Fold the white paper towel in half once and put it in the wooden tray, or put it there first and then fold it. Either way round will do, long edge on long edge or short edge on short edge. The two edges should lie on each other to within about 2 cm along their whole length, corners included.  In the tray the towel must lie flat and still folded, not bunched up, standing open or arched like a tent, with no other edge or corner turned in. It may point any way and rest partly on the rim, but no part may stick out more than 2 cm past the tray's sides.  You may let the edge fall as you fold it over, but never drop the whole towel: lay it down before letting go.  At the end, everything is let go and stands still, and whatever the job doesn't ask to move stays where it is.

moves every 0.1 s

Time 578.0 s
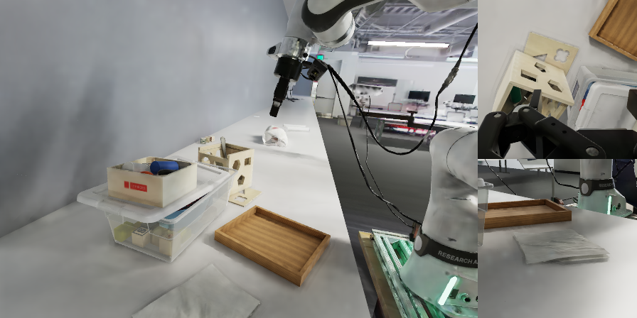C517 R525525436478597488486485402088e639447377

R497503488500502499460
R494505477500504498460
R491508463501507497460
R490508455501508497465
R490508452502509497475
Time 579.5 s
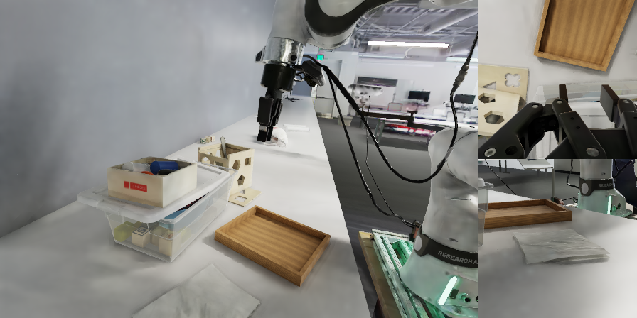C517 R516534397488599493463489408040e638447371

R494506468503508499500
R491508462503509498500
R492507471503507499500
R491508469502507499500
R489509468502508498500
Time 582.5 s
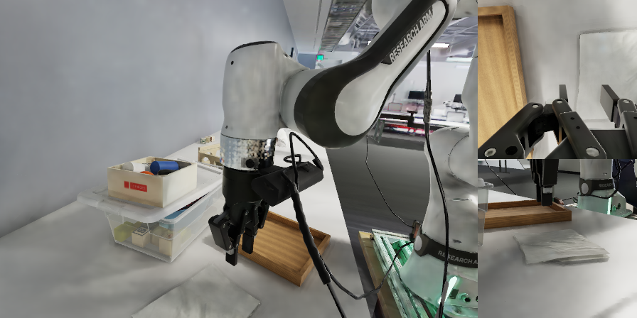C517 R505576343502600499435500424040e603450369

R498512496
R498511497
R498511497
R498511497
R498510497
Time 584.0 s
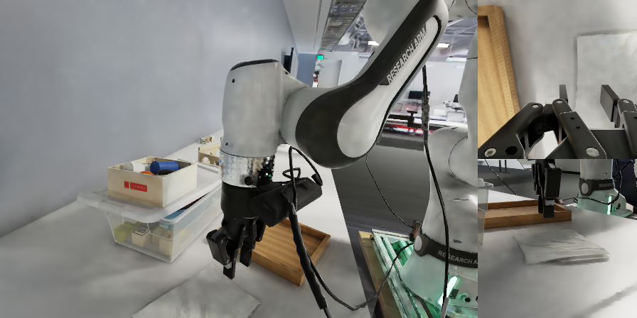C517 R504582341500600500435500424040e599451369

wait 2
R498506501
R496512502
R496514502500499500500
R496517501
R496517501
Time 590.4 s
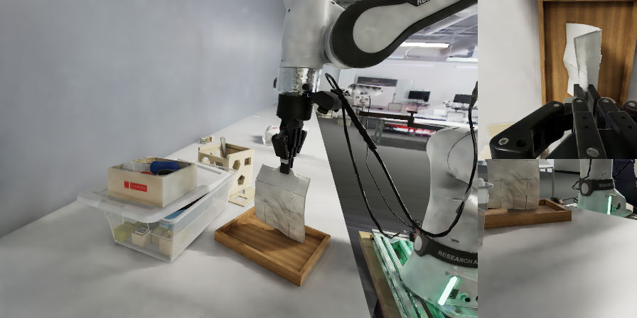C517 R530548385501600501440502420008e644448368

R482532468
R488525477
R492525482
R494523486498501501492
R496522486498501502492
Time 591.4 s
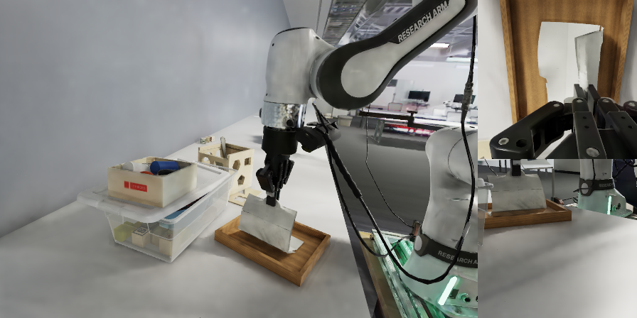C517 R522565376501600502441502419008e629446370

R501510491
R501510491
R502510491
R502507492
R503504493
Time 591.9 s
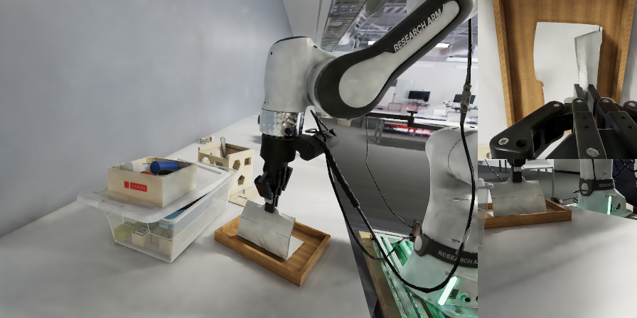C517 R522569375501600501441502419008e627446370

R503501493
R503500493
R503499494
R503499494
R503499495
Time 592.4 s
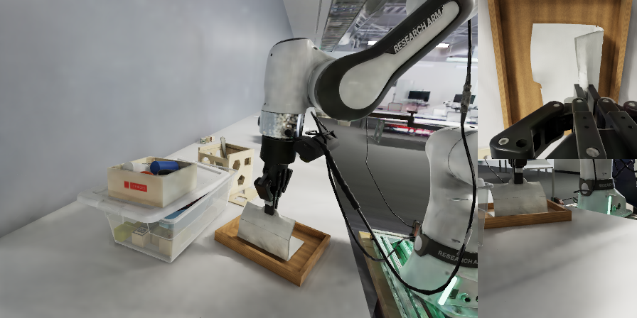C517 R522569374501600500441501419008e626446370

R503498498
R503497500
R502497502
R502498503
R501499503
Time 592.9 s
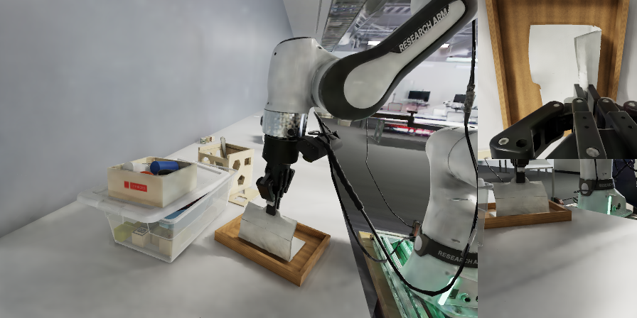C517 R523569373500600500440500420008e628446369

hold
hold
hold
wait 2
R505506508
R511511516
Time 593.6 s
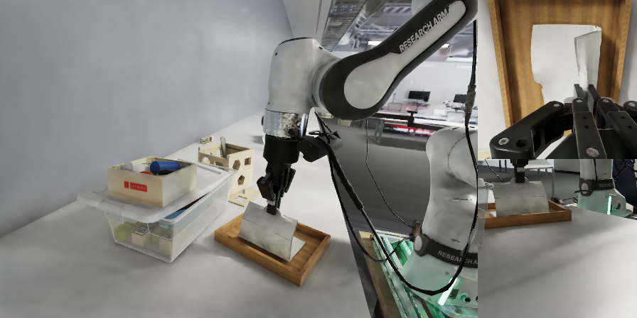C517 R523569374500600500440500420008e628446369

R517519523
R519523526
R516519522
R513519517
R509518513
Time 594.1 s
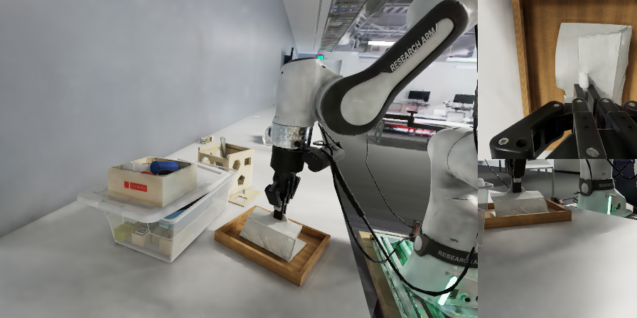C517 R529577381500600500439500421008e628446370

R507518511
R505516509
R503515508
R501514508
R500513507
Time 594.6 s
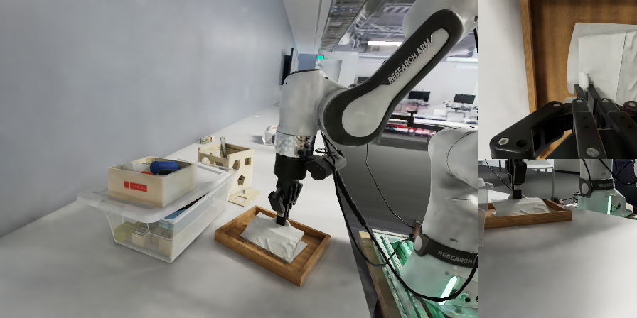C517 R531581383499600500439499421008e627446370

R500513507
R500513507
R501513507
R500510507
R500507506
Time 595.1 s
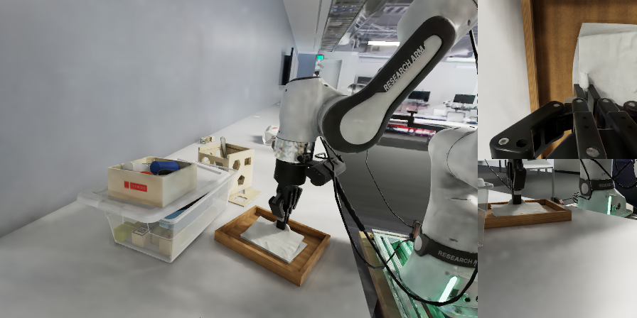C517 R532585384499600499439499421008e624446371

R499505506
R499504505
R499503505
R499503505
R499503504
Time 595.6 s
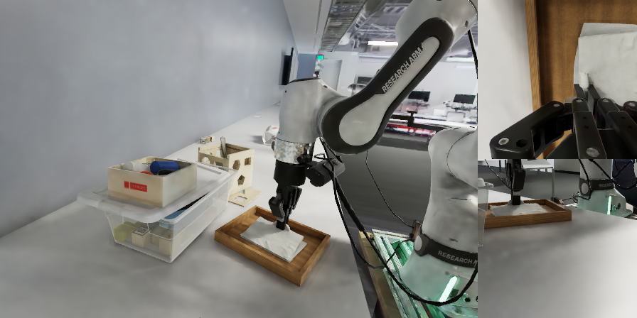C517 R532585385499600500440500420008e624446371

R498502502
R498501500
R498500499
R497499498
R497498498
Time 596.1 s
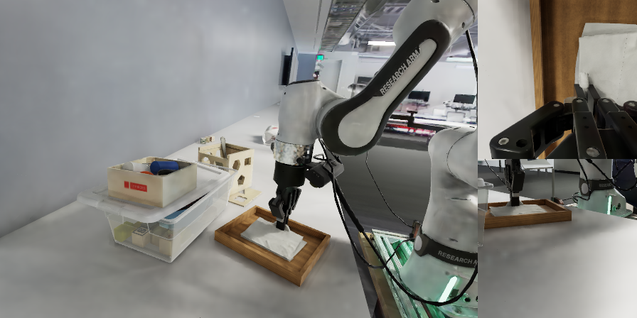C517 R532586386500600500440500420008e623446372

R498499498
R499499499
hold
hold
R501499499500501499514
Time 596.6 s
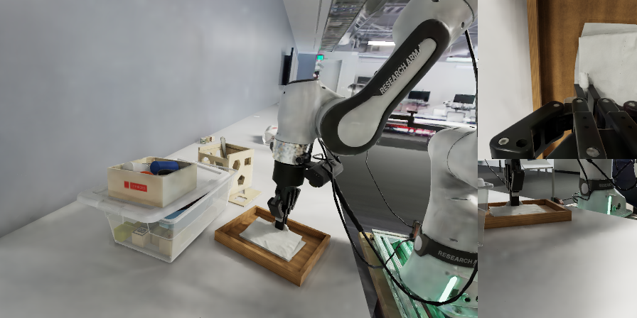C517 R531586386499600500441500420008e623446372

R501499499500501499514
R501497499500501499514
R501496499500501499505
R502483499500501499540
R503471499500501499540
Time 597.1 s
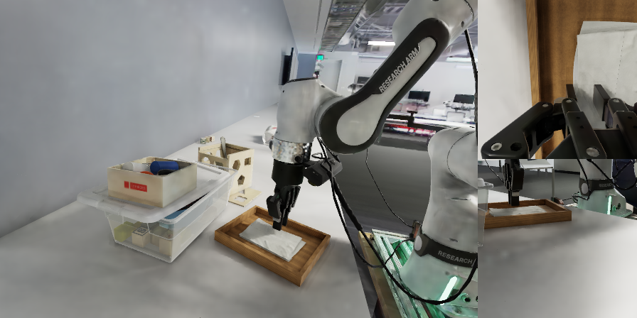C517 R531584386500600500441500420030e624446372

R503450499500501499540
R504434499500501500540
R505427499500501500540
R507427498500501501536
R508449497499500501526
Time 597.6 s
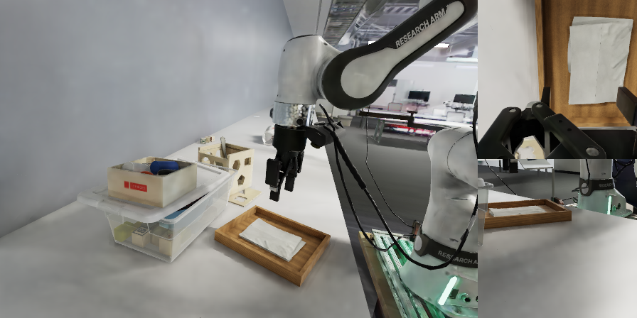C517 R529565386500600501440501420071e636447369

R508471497499500500517
R508489496499500499508
R507498496
R506500496
R506500497
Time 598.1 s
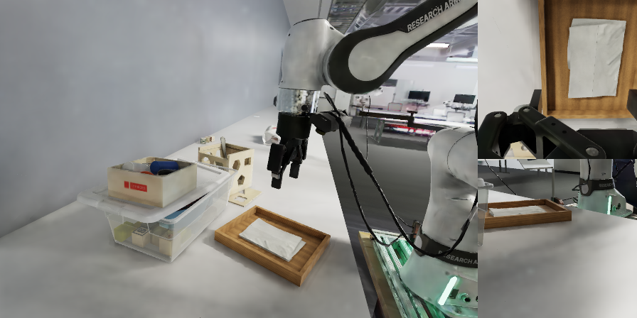C517 R530558386500600501440500420088e641448368

R505500497
R503499497
R502499497
R501499498
R501499499
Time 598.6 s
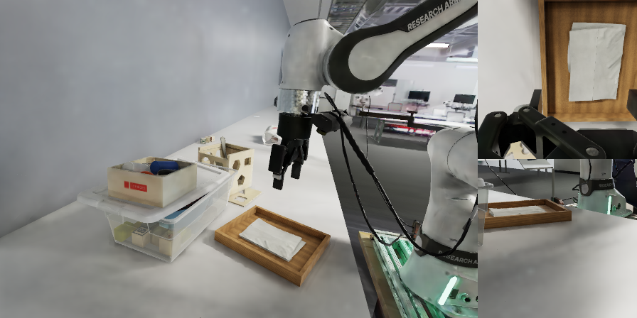C517 R531558385501600500440501420088e641448368

hold
hold
hold
hold
hold
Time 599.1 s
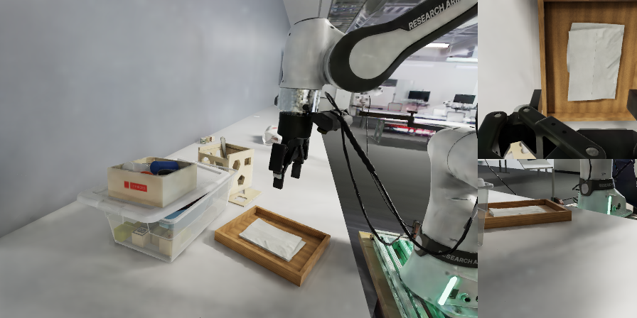C517 R531558385500600500440500420088e641448368

hold
hold
hold
hold
hold
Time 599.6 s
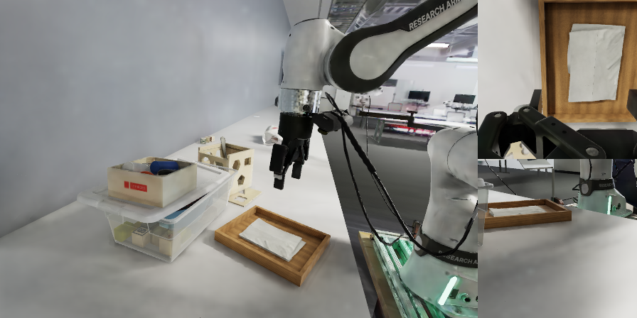C517 R532558385501600500440500420088e642448368

hold
hold
hold
hold
hold
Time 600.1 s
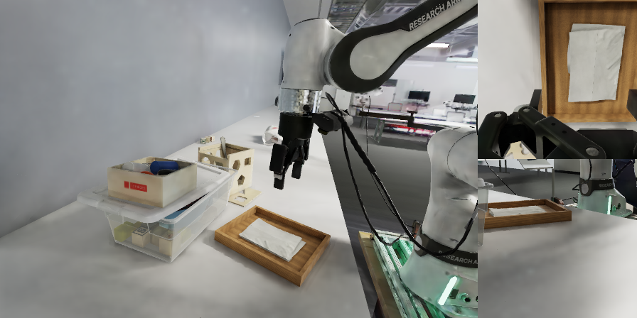C517 R532558385501600500440500420088e642448368

done
